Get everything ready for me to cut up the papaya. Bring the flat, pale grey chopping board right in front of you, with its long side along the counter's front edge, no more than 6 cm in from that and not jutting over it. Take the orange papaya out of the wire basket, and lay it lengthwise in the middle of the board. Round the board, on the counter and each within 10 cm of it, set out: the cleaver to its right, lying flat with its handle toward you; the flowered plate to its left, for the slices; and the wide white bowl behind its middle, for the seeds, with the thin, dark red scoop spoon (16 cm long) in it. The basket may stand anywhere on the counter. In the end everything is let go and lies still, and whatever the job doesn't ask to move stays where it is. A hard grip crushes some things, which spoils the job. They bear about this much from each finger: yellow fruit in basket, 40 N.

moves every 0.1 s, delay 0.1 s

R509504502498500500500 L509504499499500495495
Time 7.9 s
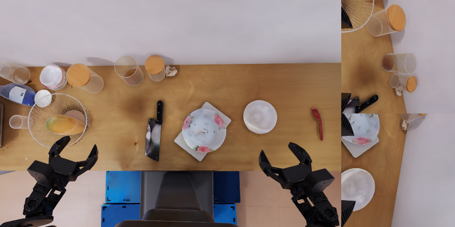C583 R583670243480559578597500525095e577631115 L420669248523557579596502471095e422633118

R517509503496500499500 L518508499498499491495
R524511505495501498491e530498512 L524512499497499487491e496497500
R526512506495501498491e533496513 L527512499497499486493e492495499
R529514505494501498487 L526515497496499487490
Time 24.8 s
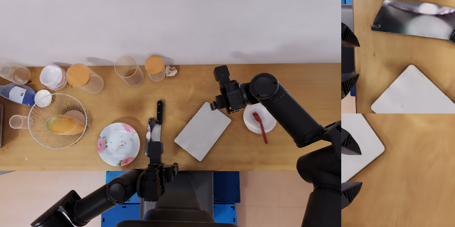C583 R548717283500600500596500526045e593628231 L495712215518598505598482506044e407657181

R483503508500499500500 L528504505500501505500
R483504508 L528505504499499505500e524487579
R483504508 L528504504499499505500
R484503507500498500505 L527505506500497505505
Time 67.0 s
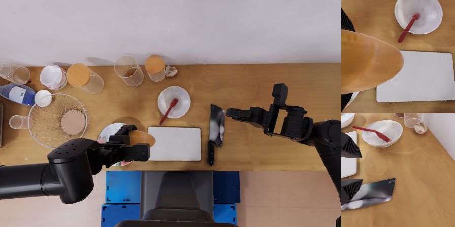C583 R555695270444580520576559473035e620630188 L462694244521597516500516401083e380611214

L530512499497499502490
L529513498497499502490
L528515498497499503490e535518530
L527516497496499503490e536506534
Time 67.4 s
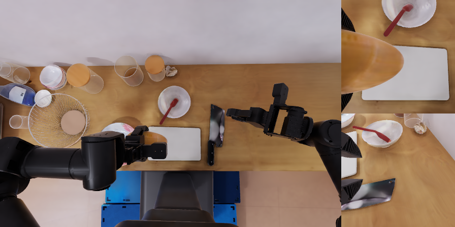C583 R555695270444580520576559473035e620630188 L474700241516598511501511401083e396623227

L525517501497499504490
L524517501497499505490
L524519496496499505490e539506524
L523519497496499506490
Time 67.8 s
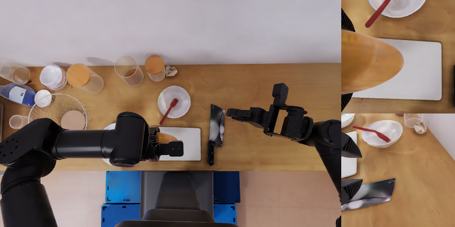C583 R555695270444580520576559473035e620630188 L483706240510599507502507400083e409626236

L523519499497499506490
L524519497496499505490
L523519494495499505490e537496516
L518520496497499504490e530492515
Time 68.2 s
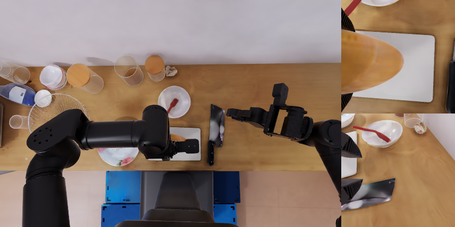C583 R555695270444580520576559473035e620630188 L492713239503600501504501400083e423628241

L511519500499500503490
L505517500499500503490
L504515498
L503513498e507490507
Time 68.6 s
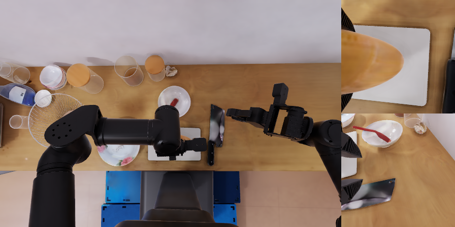C583 R555695270444580520576559473035e620630188 L496720239500600500504500400083e431627244

L500511498e505485509
L498508501
L498507501
L500506499
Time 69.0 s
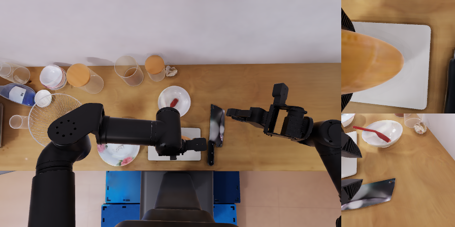C583 R555695270444580520576559473035e620630188 L495723239499600500504500400083e433624246

L501506498e505491505
L501507498e506490506
L499505501
L499503502
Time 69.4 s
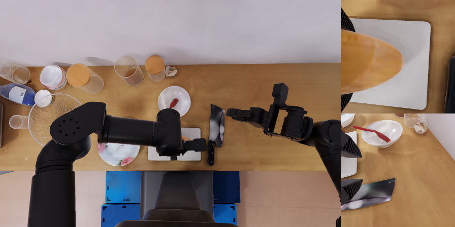C583 R555695270444580520576559473035e620630188 L496725239500600500504500400083e434622246

hold
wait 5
L500501500
L500502500
L500503499
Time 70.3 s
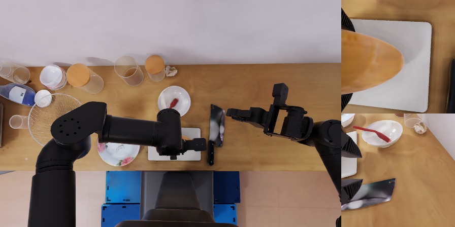C583 R555695270444580520576559473035e620630188 L496726239499600500504500400083e434622247

L500503499
L500500500
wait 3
L500501500500500500514
L500501500500500500512
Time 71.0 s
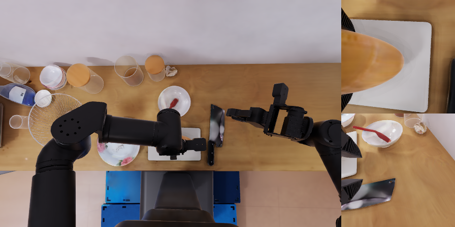C583 R555695270444580520576559473035e620630188 L496726239499600500504500400083e434622247

L500500500500500500510
L499500499500500500506
hold
hold
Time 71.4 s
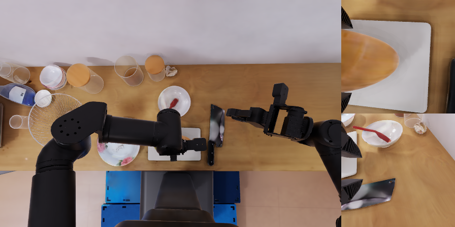C583 R555695270444580520576559473035e620630188 L496726239500600500504500400094e434622247

hold
hold
L500491500
L500482500
L500468502
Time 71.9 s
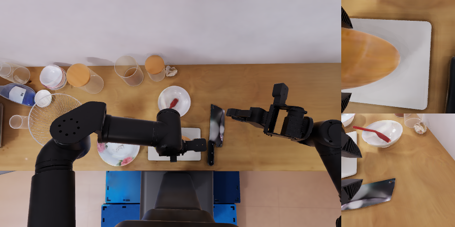C583 R555695270444580520576559473035e620630188 L496721238500600499504499400094e433619248

L500458502
L500452504e496465511
L498451505e496459511
L487454507502498500500
